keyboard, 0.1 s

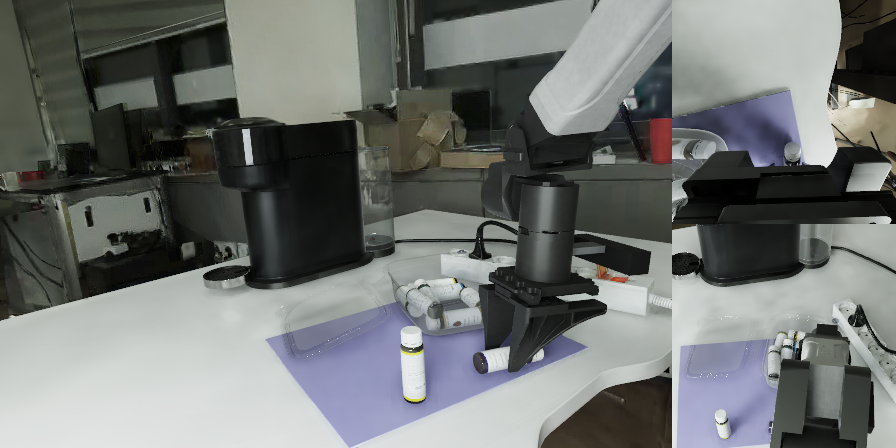R 167 275 471, -8 100 -2, 24 0 -97, 42. Camera 294, -2 22 97, 100 9 0

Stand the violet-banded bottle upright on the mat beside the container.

> x1
